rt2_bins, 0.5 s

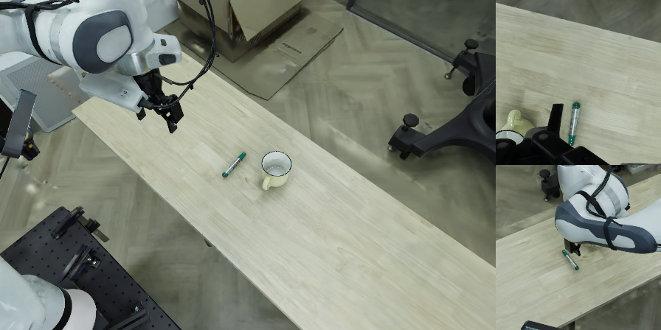R 437 74 395, -7 -10 -99, -21 97 -9, 88. Camera 196 -411 1038, 39 34 -86, 65 -76 0

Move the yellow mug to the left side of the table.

0 249 91 48 123 117 122 1
